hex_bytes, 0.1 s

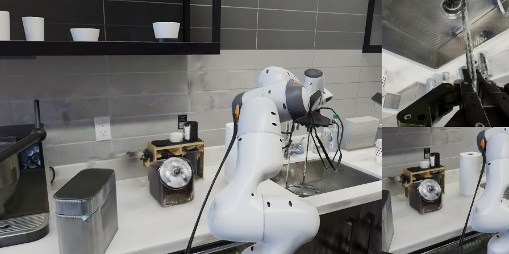R 548 355 1444, 23 79 57, -91 -3 41, 7. Camera 617, 0 23 97, 100 0 0

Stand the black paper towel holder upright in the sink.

87180388C7FB7F37FDFFF
